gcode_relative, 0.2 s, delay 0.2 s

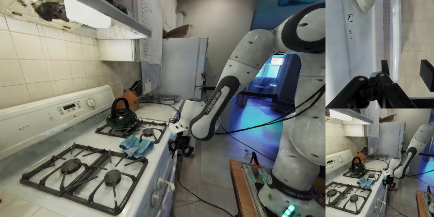R 451 -63 -40, 18 2 -98, -98 -4 -18, 43. Camera 358 522 451, 29 -90 -33, -95 -32 4

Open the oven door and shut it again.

G91 G1 X2.5 Y-0.9 Z-18.6 A0.0 B-1.9 C0.0 S43.0
